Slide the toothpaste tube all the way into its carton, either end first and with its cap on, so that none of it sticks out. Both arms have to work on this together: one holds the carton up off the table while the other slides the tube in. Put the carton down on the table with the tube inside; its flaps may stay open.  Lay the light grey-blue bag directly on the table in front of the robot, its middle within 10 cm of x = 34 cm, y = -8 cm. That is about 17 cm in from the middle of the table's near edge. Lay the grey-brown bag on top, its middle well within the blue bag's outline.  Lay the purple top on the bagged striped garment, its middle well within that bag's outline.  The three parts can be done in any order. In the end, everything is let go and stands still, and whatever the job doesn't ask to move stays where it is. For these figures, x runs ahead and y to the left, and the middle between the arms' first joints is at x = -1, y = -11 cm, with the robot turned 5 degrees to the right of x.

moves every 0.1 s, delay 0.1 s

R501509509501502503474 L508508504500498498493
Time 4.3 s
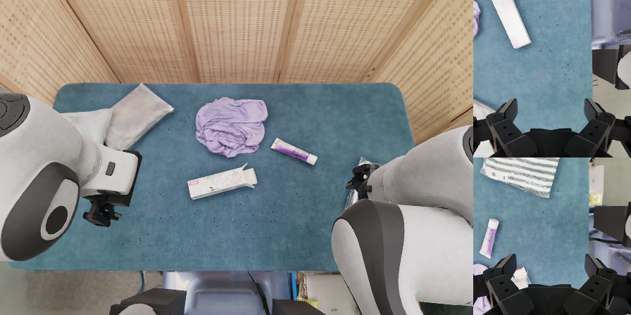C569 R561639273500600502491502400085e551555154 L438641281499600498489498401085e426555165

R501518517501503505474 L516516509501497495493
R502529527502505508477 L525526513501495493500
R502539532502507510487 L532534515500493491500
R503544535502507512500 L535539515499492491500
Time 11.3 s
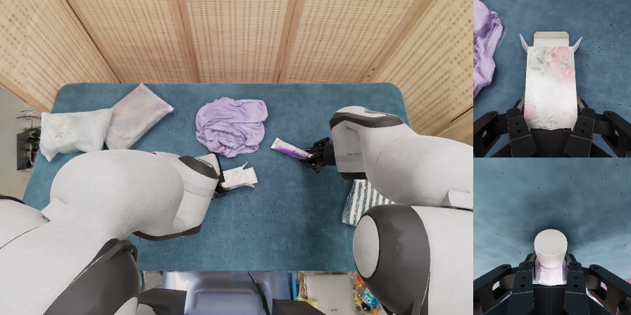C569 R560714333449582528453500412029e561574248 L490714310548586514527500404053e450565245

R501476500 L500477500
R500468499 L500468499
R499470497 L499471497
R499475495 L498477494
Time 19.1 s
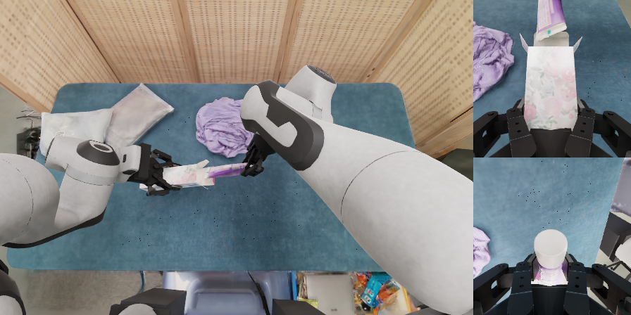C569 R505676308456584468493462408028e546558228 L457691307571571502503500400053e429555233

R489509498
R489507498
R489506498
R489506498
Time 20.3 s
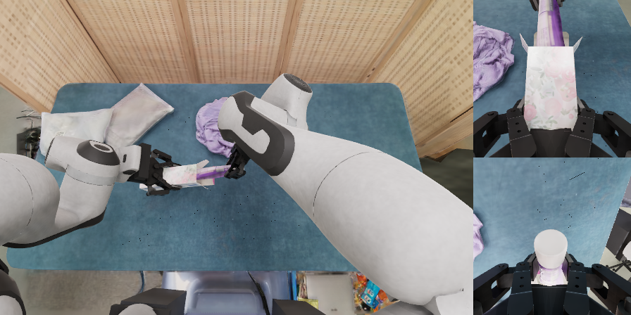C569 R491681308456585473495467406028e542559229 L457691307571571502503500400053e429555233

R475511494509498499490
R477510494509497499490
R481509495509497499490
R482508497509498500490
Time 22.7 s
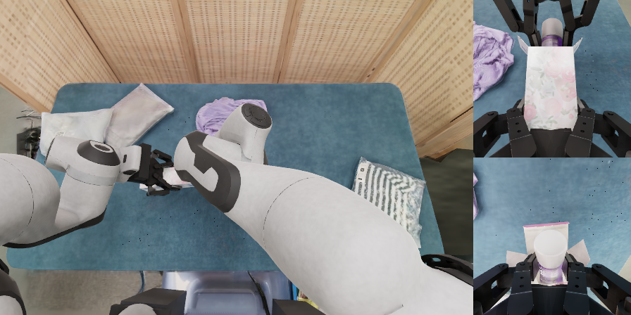C569 R474687306458590490500488401028e536559227 L457691307571571502503500400053e429555233

hold
hold
hold
R499499499500500500517
R500499500500500500517
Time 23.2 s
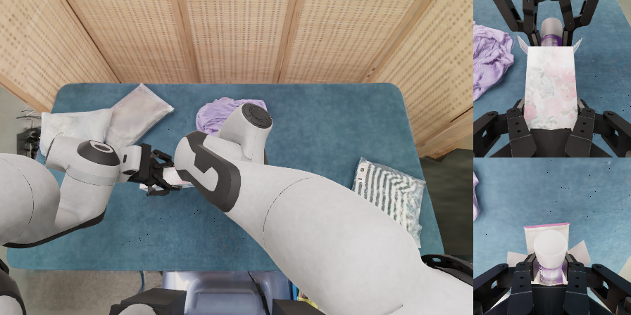C569 R474687306458590490500488401028e536559227 L457691307571571502503500400053e429555233

R500498500500500500517
R500498500500500500510
R508496500501500504500
R516492502503499507500 L497502500
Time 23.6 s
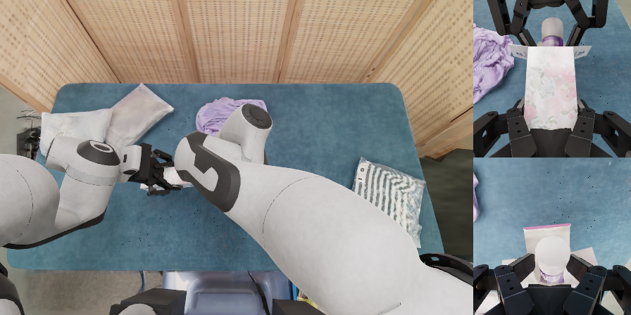C569 R474687306457590490500489401044e537559227 L457691307571571503503501400053e429554232

R531490503506499512500 L498502499
R544489503508499514500
R539492501506499511500
R535492497505499510500
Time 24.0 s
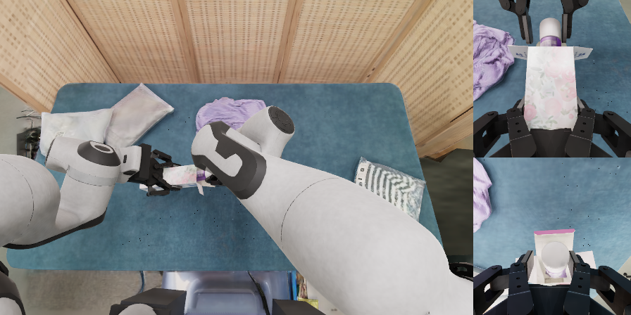C569 R485684310445584497501497400044e541557225 L457692307570571503504500400053e429554232

R527491495504498510500
R516493493503498507500
R510496493501498504500
R504498493500499502460
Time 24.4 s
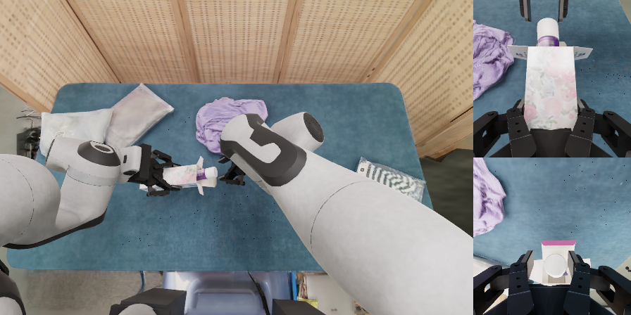C569 R490682310440580500501501400043e544556223 L457692307570571503504500400053e429555232

R501499493499499502460
R500500493499499501460
R501500493499499501468
R501500495499499501478
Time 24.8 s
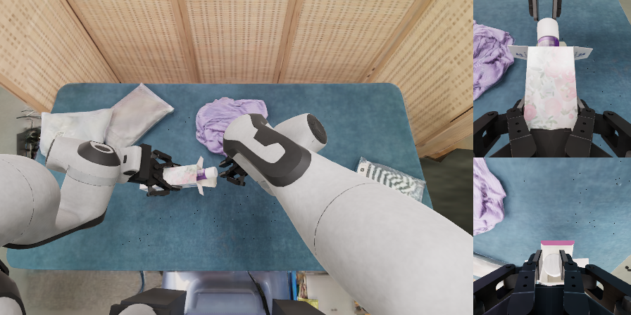C569 R490682309440580500502501400013e544556222 L457692307570571503503500400053e429555232

R501499496499499501487
hold
hold
L499499502
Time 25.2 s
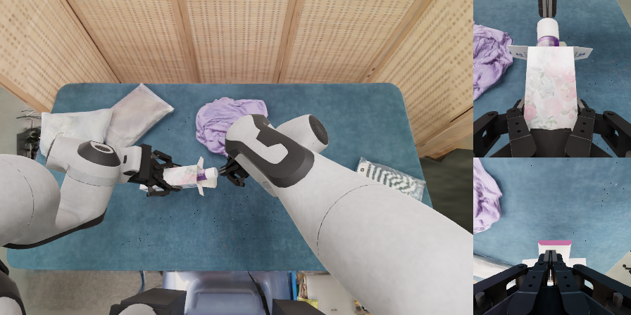C569 R490682308439579499502500400002e545555222 L457692306571571502503500400053e429555232

L499499502
hold
hold
hold
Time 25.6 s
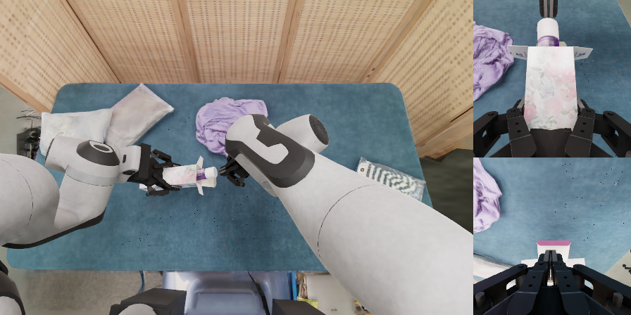C569 R490682308439579499502500400002e545555222 L456691307571571502503500400053e429555232

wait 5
R494504501
R487507501500500501499
R477510501
R470513501
R475512504
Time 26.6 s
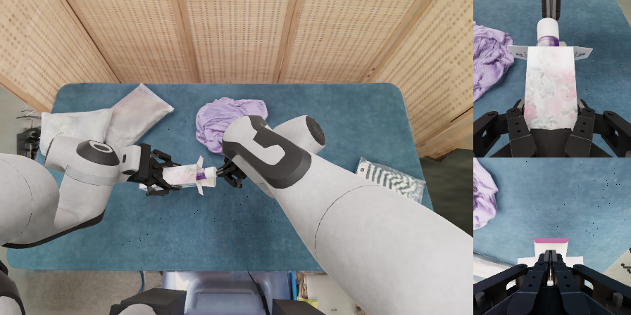C569 R486682306438578497504499400002e544556222 L456691307571571502503500400053e429555232

R474513506
R476512508
R476512509
R479511509
